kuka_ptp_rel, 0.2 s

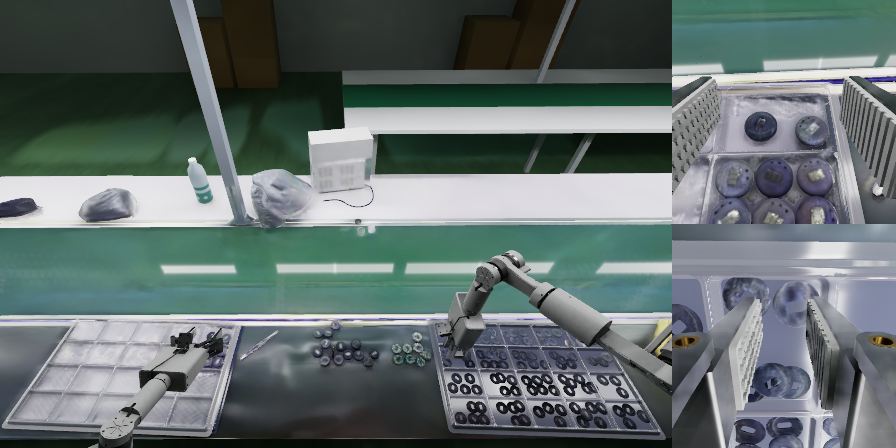R joints -68 80 69 -74 33 81 -60, 472 -301 33, 0 0 -100, 100 -1 0, 23. L joints 88 84 -42 -78 56 44 -102, 481 348 98, 83 -4 -55, -5 -100 0, 61. Torso joints 334. Base. Camera 59 1 875, 74 1 -68, 1 -100 0

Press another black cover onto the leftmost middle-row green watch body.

R: PTP_REL {A1 0.51, A2 0.31, A3 0.00, A4 1.08, A5 -0.10, A6 -0.29, A7 -0.35}
R: GRIP(4.2)
L: GRIP(62.1)
